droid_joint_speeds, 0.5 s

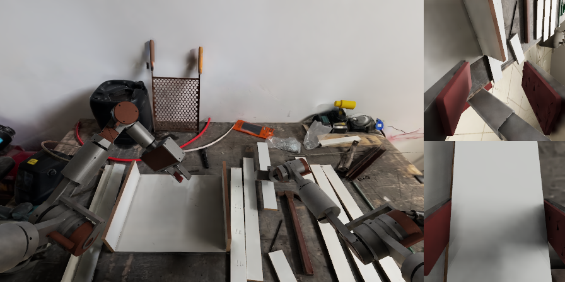R joints 146 -87 -122 -27 15 46 24, 740 -289 62, 57 -6 -82, -11 -99 0, 61. L joints -131 -94 118 -78 -57 101 -26, 532 106 321, -20 -62 -76, -24 -72 65, 40. Torso joints 196. Base. Camera 57 -1 911, 76 1 -65, 1 -100 0

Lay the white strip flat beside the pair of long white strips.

[0.02, -0.03, -0.01, 0.13, 0.01, -0.09, -0.02, 0.76, 0.00, 0.00, 0.00, 0.00, 0.00, 0.00, 0.00, 0.54, 0.000, 0.000, 0.000, 0.000]
